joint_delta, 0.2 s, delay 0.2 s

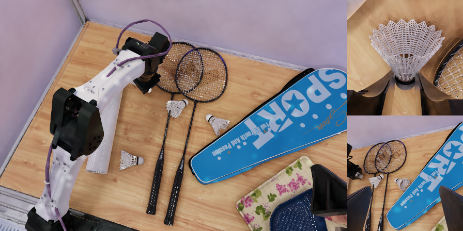R joints 14 42 65 -33 4 22, 256 -243 381, 97 16 -17, 9 -93 -36, 87. L joints -15 144 129 -67 -23 -73, 504 213 26, 22 35 -91, 87 -49 2, 22. Camera 145 6 745, 36 10 -93, 28 -96 0

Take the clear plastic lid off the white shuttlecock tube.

L487469626330541644490
